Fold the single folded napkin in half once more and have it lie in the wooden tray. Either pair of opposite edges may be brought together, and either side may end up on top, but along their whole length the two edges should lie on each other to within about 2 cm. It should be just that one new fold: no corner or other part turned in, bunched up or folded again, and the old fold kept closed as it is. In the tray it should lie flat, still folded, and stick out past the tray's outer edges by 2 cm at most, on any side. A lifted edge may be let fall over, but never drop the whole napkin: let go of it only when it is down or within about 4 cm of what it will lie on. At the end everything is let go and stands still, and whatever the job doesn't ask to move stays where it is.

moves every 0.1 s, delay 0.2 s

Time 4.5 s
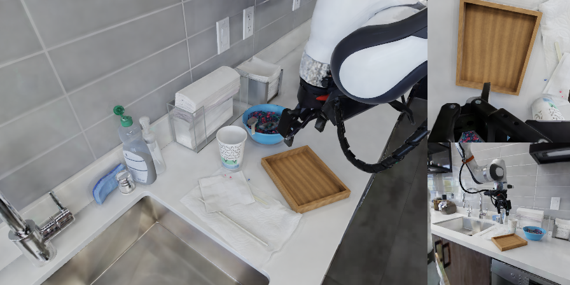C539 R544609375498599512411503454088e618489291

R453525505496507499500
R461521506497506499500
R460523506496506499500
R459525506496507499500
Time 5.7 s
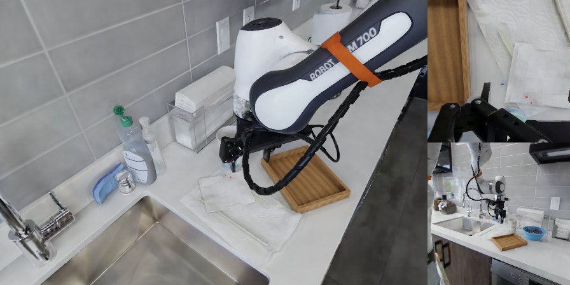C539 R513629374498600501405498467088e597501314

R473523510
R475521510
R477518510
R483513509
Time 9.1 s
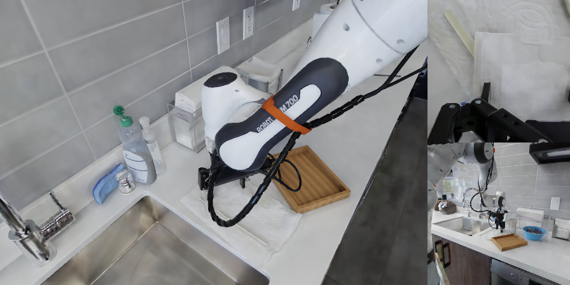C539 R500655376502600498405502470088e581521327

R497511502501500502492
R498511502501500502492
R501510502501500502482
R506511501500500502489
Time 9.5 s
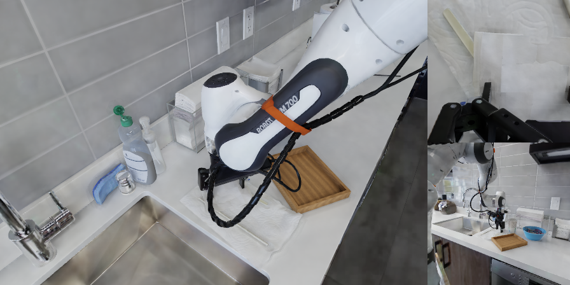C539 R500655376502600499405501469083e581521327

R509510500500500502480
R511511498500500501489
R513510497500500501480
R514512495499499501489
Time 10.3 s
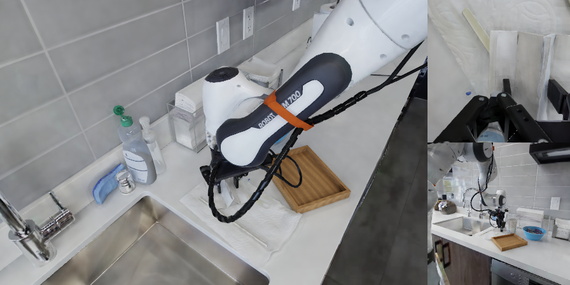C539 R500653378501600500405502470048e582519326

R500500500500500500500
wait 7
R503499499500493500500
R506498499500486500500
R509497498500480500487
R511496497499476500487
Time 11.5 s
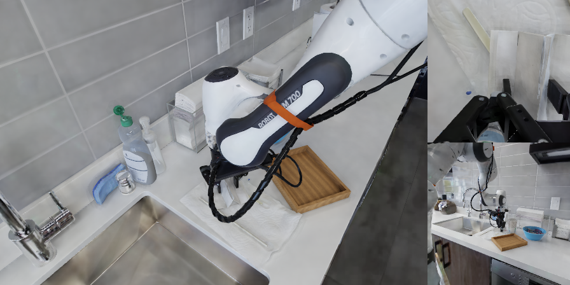C539 R500653379502600501405502468048e582519326

R512495497498476501475
R512496494498476501485
R512497494498482501471
R510497492498488501480
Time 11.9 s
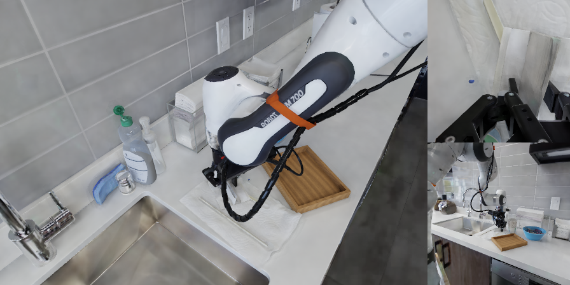C539 R502652379502600502413503451030e582519327

R510498492499493501482
R509498492499495501491
R509498492499496501494
R509498493499496501500
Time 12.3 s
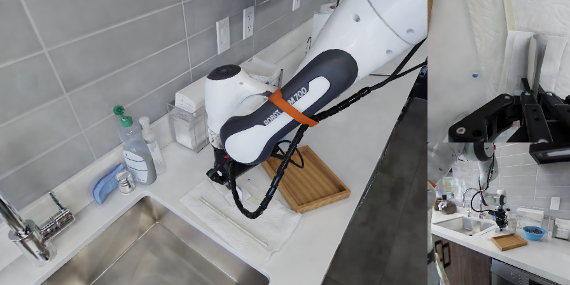C539 R502652380502600501418503443004e584519327

R509498493499496501500
R508498493499497501500
R506498495
R503498497
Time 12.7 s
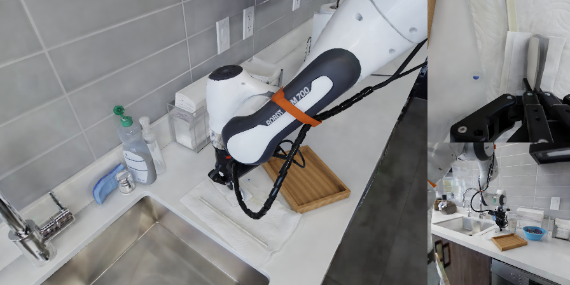C539 R503652379502600501419502441002e584518327

hold
R498498501
R497492501
R497485502
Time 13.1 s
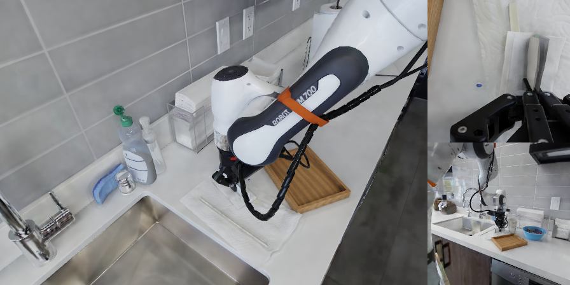C539 R505652377502600500420502440002e586516327

R497475501
R499466499
R501466498
R503469496
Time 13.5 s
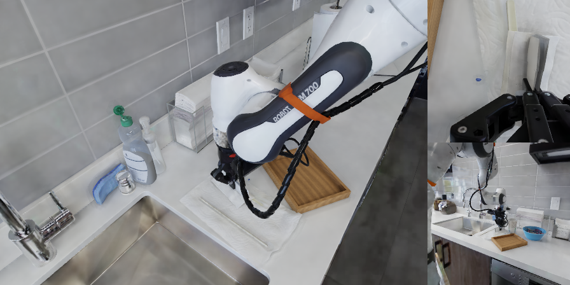C539 R504648378501600501421501439002e587515326

R503479496
R502489495497501499498
R501496495497502499498
R500499496497502499498
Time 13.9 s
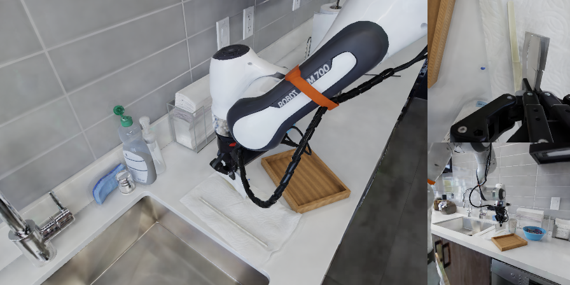C539 R504640378501600503421503439002e589511323

R500499496497502499498
R499498497497502500498
R498498498
R498498500
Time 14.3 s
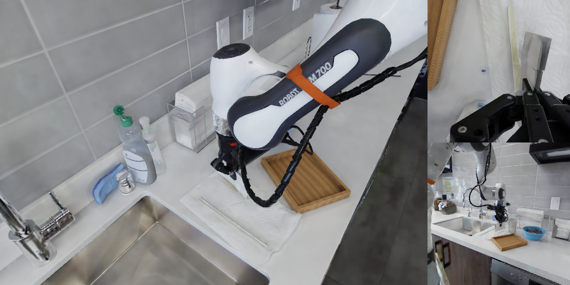C539 R505640377501600502420502439002e589511323

R498498501
R498498502
R498499502
R498500502
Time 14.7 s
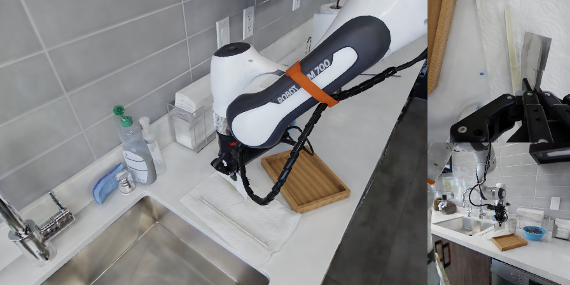C539 R505640376501600500420501440002e590510323

R499501501
R499501501
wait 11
R505502501498501502498
R511501501497503505498
R523501502494506511498
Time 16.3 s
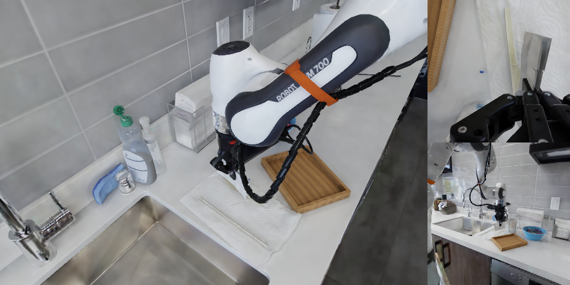C539 R505639377501600500420501440002e590510323

R534501502492509516498
R545500500492511520498
R552497499492512521498
R556494496492512521498
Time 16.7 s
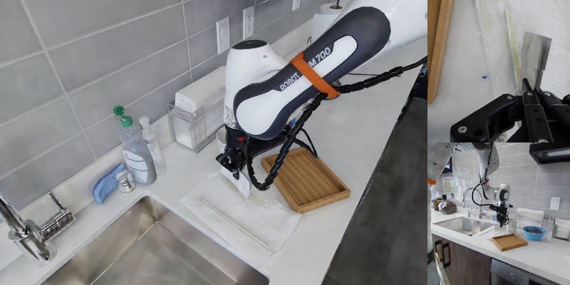C539 R508641379490599492417487446002e594510326

R556493494493512520498
R555494494493513520498
R555496495494513519498
R555499497495511515498
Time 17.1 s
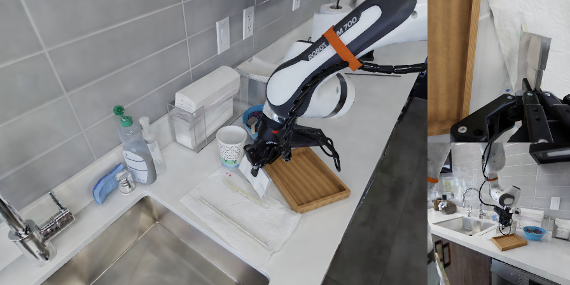C539 R520641380465592482417461460002e607506329

R555502499496509512498
R555507501499506506498
R551509500500503502498
R543510498
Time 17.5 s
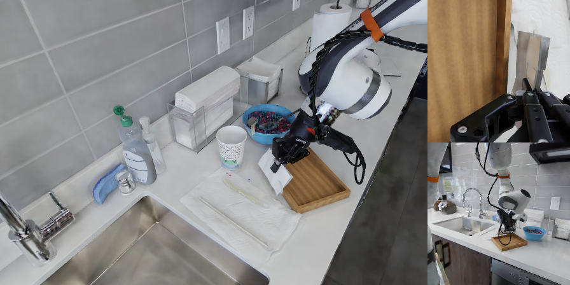C539 R534640382446582481423443473002e620505331

R535511496
R530512495500500497498
R527513495500500497498
R524513495500500497498
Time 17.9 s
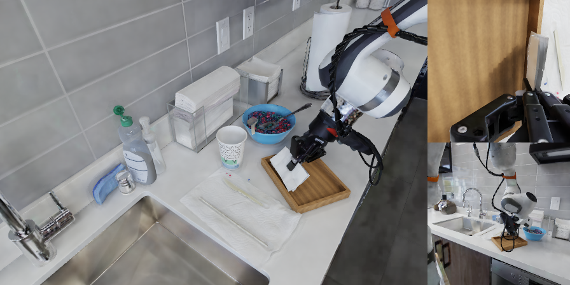C539 R544642385443580482424441474002e625504332

R522513495500500497498
R520513494500500497498
R519513494500500497498
R519513494500499497498
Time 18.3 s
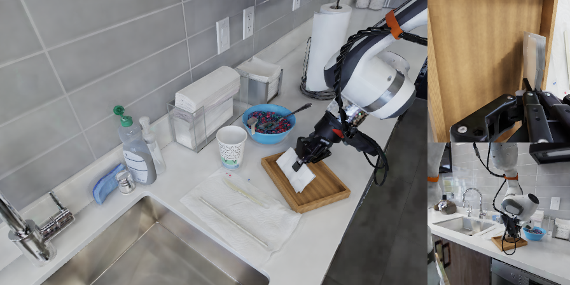C539 R548644386443581482424441475002e627505332

R519513495500499497498
R519512495500499497498
R516510494500500497498
R514508494500500497498
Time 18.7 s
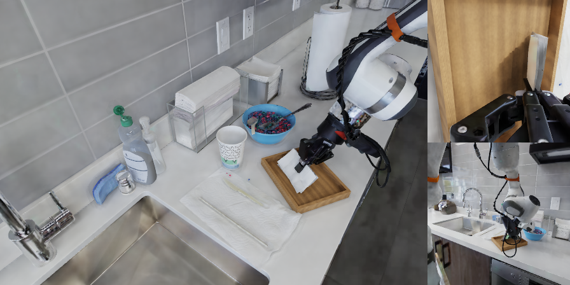C539 R550646386443580482424441475002e627506333

R512507494500499497498
R511506494500499497498
R511506494500499497498
R511506494500499497498
R511506494500499497498
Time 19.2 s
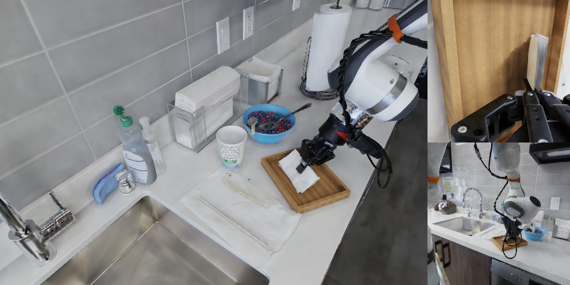C539 R551647386443580482424440475002e628506334

R509505494500500497498
R506503496
R503501499
hold
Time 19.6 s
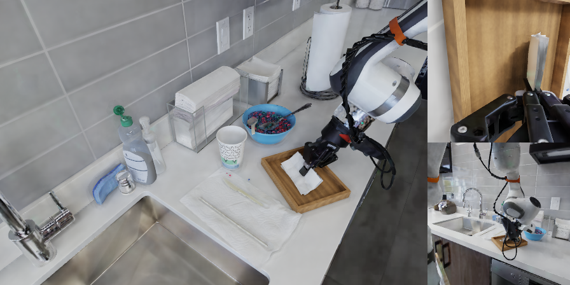C539 R554648385445581481423441474002e628506334

R500498502
R500498501
R499498500
R499498500
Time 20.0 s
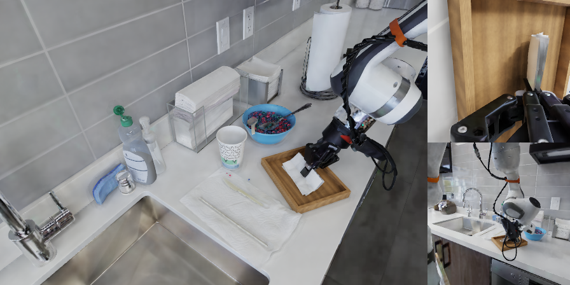C539 R554649385445582481423442474002e628506334

R499498499
R499498499
R499498499
hold
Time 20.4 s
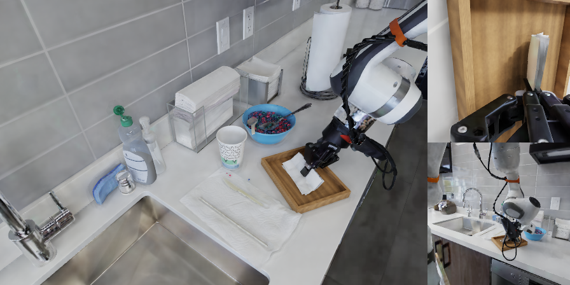C539 R554649385445582482422442475002e628506334

hold
hold
hold
hold
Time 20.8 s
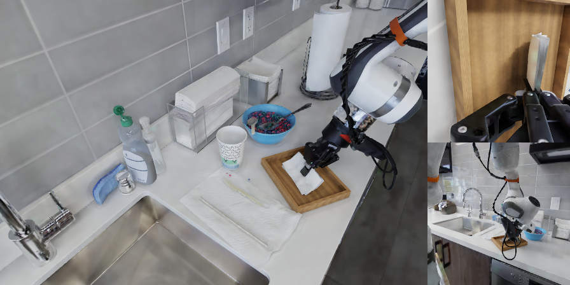C539 R554648385446582482422443475002e628506333

hold
R500501500500500500516
R500501500500500500516
R500501500500500500514
R500500501500500500506
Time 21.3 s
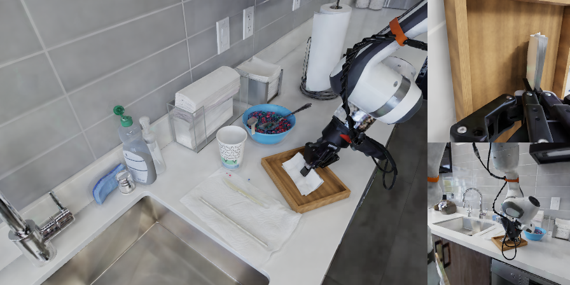C539 R554648385446582482422443475007e628505333

R500500501
hold
hold
hold
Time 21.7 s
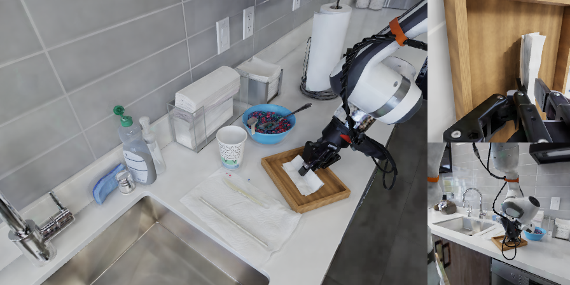C539 R554648385446582482422443475018e628505333

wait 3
R506497503
R512494505
R517489506500500500505
R520483506500499501505
R523472505499499501512
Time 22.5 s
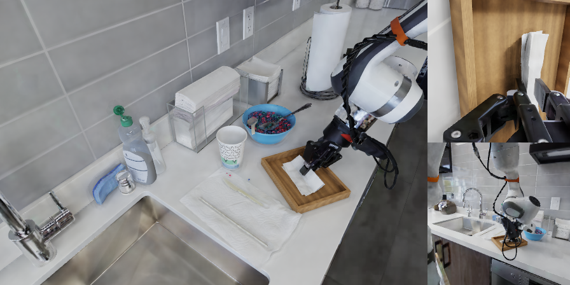C539 R556648386446583483421444475019e628505332

R525462504499498501509
R525454503499498501540
R523448501499498501533
R518454498499499500540
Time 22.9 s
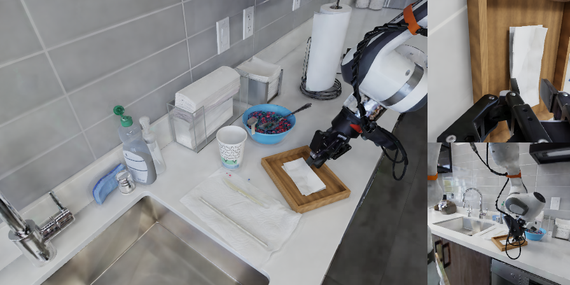C539 R561642389446582483422443475033e629502328

R515462496499499500537
R510477494499499500528
R507488492498499500519
R505496492498499501510
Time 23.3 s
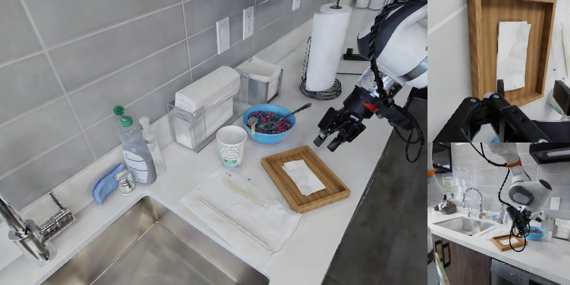C539 R566629391446583483422444474065e627496318

R503499493
R503500494
R503499495
R502499496
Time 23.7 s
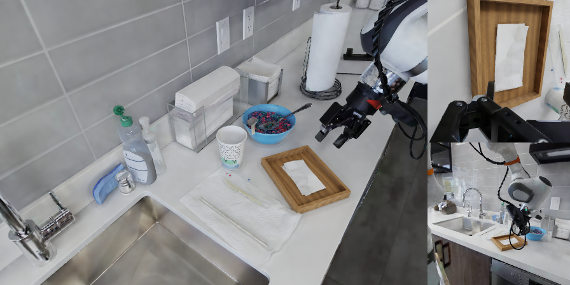C539 R566627390447583483421444474080e626495315

R501499498
hold
R498499499
R498499499
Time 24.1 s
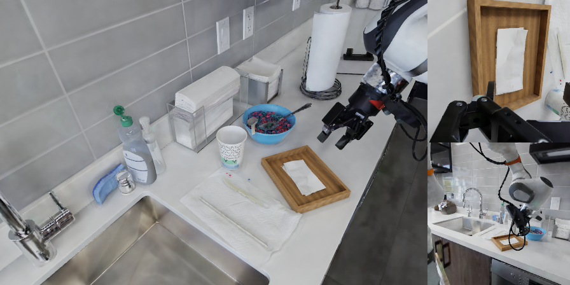C539 R568627389446582482422443475080e627495315

hold
hold
hold
hold
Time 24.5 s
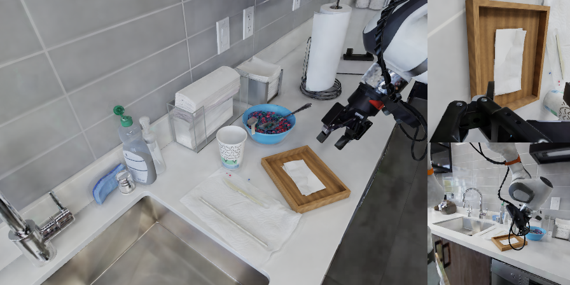C539 R567627389446582481422443474080e627495315

hold
hold
hold
hold
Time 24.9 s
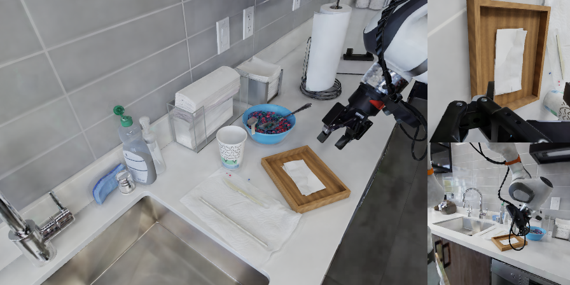C539 R567627389446582481422443474080e627495315

hold
hold
hold
hold
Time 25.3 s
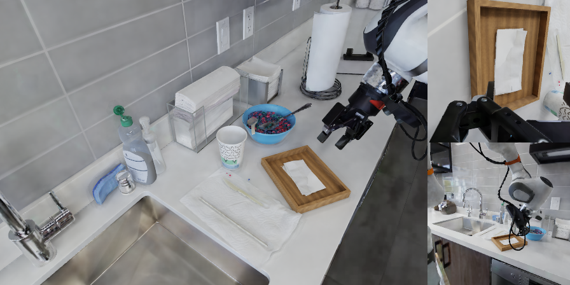C539 R567627389446582481422443474080e627495315

hold
hold
hold
hold
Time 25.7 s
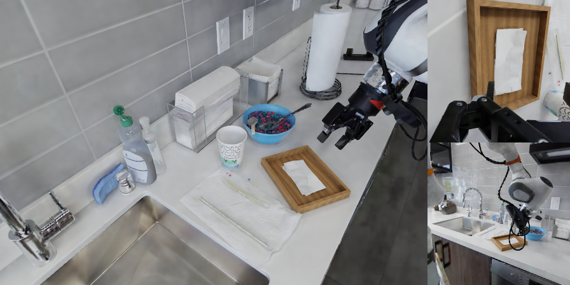C539 R567627389446582481422443474080e627495315

hold
hold
hold
hold
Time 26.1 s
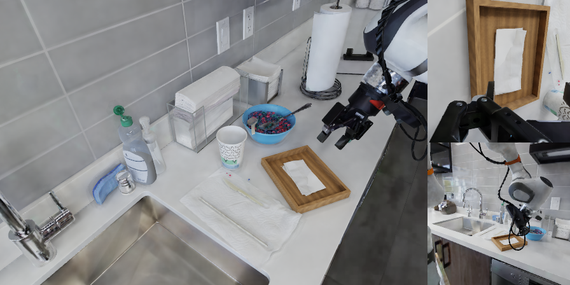C539 R567627389446582482422443474080e627495315

done
